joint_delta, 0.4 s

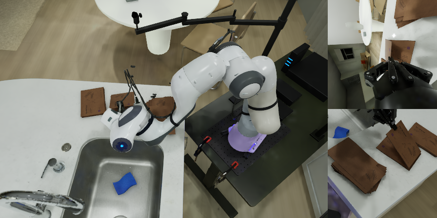R joints -33 20 11 -108 -66 105 35, 475 -421 103, -36 -77 -53, 22 48 -85, 2. Camera 681 196 1039, -33 -44 -84, -81 59 1

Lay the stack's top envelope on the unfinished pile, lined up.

R514551497501464502562498
